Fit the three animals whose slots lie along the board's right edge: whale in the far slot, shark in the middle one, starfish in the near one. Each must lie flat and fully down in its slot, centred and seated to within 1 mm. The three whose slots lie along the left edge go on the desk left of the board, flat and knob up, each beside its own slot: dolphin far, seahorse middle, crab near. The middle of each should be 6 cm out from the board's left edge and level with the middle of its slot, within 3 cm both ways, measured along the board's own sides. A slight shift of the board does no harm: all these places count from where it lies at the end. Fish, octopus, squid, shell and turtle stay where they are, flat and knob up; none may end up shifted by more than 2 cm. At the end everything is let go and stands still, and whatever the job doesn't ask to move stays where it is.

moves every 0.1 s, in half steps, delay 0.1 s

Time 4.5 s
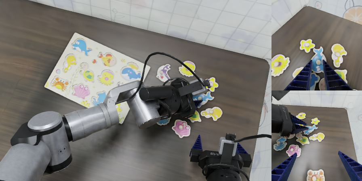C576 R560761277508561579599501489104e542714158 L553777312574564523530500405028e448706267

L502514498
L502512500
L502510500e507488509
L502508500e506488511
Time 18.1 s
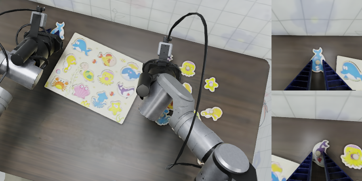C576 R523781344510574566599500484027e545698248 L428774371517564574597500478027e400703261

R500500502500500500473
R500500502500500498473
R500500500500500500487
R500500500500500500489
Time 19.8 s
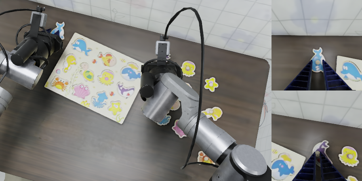C576 R519773341501575566600499499012e555696247 L428774371517564574597500478027e400703261

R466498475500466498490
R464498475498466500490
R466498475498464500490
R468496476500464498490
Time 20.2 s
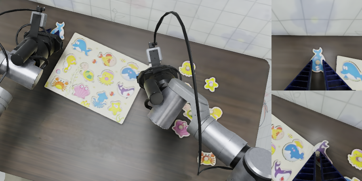C576 R512773336484576563597499525011e562694246 L428774371517564574597500478027e400703261

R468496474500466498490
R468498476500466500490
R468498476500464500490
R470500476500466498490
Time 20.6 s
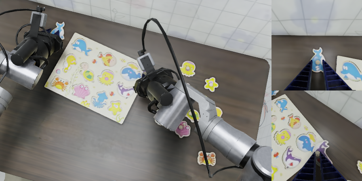C576 R505773330469576557587499550011e566691246 L428774371517564574597500478027e400703261

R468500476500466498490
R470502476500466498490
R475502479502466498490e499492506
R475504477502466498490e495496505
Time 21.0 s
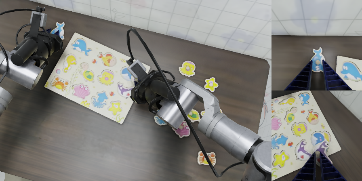C576 R498773324456577546570498571011e567687248 L428774371517564574597500478027e400703261

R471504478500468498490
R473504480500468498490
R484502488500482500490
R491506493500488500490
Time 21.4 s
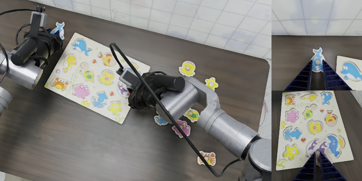C576 R492774319447577535551497586011e565687250 L428774371517564574597500478027e400703261

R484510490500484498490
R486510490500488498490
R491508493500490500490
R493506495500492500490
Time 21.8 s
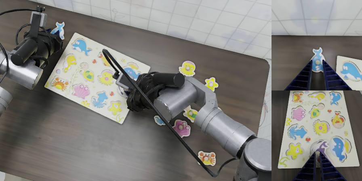C576 R489775317444578529542496591011e563688250 L428774371517564574597500478027e400703261

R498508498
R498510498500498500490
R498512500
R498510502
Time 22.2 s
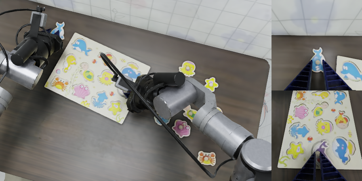C576 R489777316444578527539496592011e561689250 L428774371517564574597500478027e400703261

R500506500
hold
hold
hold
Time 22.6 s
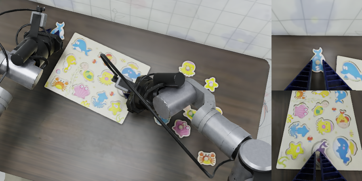C576 R489778316444578527539496592011e560690250 L428774371517564574597500478027e400703261

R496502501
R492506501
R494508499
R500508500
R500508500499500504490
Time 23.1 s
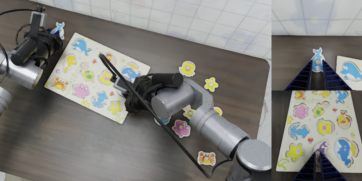C576 R488779316443578527539496592011e559691249 L428774371517564574597500478027e400703261

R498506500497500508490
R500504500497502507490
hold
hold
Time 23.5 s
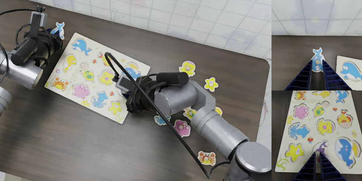C576 R487780316440576527540499592011e559693249 L428774371517564574597500478027e400703260

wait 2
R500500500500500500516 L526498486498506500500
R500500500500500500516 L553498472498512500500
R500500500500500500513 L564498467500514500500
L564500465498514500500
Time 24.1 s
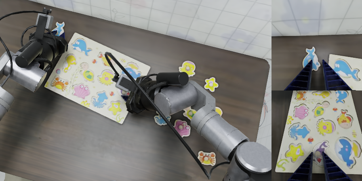C576 R487780316440576526540499592026e560692249 L437773367522565573596500471027e399704259

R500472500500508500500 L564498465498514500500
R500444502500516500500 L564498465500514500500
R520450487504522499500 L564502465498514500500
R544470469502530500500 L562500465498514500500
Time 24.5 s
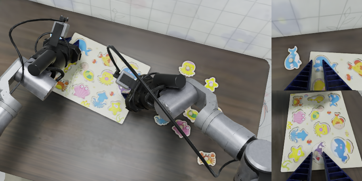C576 R490772317444576535552499586027e566688248 L450773360529566570592500462027e400706257

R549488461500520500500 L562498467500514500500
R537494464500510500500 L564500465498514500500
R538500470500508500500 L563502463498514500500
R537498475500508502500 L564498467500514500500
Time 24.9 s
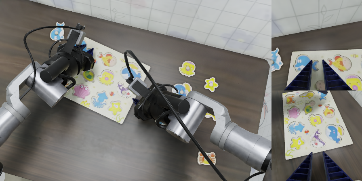C576 R499771311449576541561499579027e577685244 L461773354535566567589500454027e402708256

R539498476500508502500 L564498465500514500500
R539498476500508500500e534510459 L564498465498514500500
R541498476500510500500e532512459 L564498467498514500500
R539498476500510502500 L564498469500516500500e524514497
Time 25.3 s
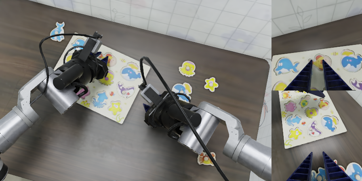C576 R509771306452576545567499574027e585686235 L476773346542567562583500445027e405710255

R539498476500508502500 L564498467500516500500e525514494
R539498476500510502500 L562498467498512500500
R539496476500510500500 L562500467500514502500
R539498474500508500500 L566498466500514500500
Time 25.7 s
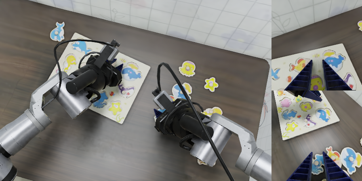C576 R517771302455575548572499570027e590686229 L487773340547567558578500437027e409712255

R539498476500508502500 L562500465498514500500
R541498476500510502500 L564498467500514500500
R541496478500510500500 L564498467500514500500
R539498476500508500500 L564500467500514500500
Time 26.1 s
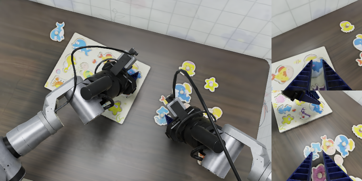C576 R527770296458575551577499564027e596685220 L502773332553567552570500429027e415714256

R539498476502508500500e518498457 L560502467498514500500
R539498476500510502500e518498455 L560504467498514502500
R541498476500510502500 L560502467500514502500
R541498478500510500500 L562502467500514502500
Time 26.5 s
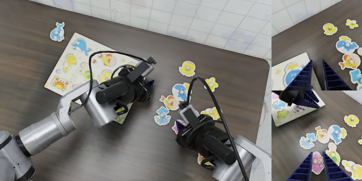C576 R534770292461575554581499559027e599684212 L513773326557568547563500423027e421714257

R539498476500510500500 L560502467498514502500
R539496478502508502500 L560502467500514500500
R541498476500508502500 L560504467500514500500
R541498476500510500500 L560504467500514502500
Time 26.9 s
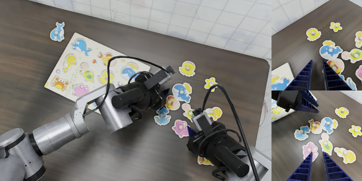C576 R543770287465575556585500553027e602681205 L526773319561568540555500417027e428714259

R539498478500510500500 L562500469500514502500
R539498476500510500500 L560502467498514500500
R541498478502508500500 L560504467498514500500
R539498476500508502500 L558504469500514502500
